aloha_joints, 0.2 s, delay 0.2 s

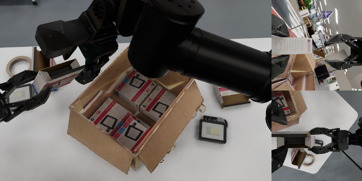R joints -84 -22 70 -96 -6 41 69, 522 91 315, 16 50 -85, 85 37 37, 50. L joints -48 50 -74 -58 58 -51 -48, 543 178 232, 39 -92 2, -85 -37 -37, 37. Camera 156 -13 838, 48 -7 -88, -14 -99 0
[-0.834, 0.866, -1.284, -1.020, 1.013, -0.896, -0.832, 0.39, -1.458, -0.390, 1.222, -1.674, -0.097, 0.720, 1.205, 0.53]

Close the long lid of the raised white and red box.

[-0.834, 0.866, -1.284, -1.020, 1.013, -0.896, -0.832, 0.21, -1.443, -0.410, 1.223, -1.703, -0.097, 0.726, 1.197, 0.53]
